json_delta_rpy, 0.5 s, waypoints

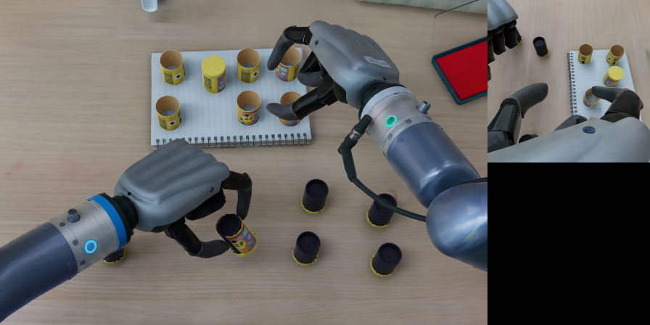R 401 -38 165, 0 71 -70, 100 0 -1, 47, tips 16 48 143, 13 130 146, 1 82 87, -17 76 79, -36 79 73. L 249 7 113, -34 -67 -66, 87 -49 5, 31, tips 12 54 145, 14 120 143, 21 79 98, 37 78 84, 54 84 80. Camera -8 2 879, 41 -1 -91, 0 -100 1

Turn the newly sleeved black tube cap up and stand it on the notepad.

{"right": {"position": {"x": -52.1, "y": -20.1, "z": 24.1}, "rotation": {"roll": 23.1, "pitch": 5.2, "yaw": -4.0}, "grip": 0.58, "thumb": {"thumb_x": 0.0, "thumb_y": 0.3, "thumb_z": 0.1}, "index": {"index_x": 0.0, "index_y": -0.2, "index_z": 0.0}}, "left": {"position": {"x": 48.8, "y": 4.6, "z": 56.5}, "rotation": {"roll": -21.4, "pitch": 15.0, "yaw": 11.3}, "grip": 0.27, "thumb": {"thumb_x": 0.0, "thumb_y": -0.2, "thumb_z": 0.0}, "index": {"index_x": -0.1, "index_y": 0.6, "index_z": 0.2}}}
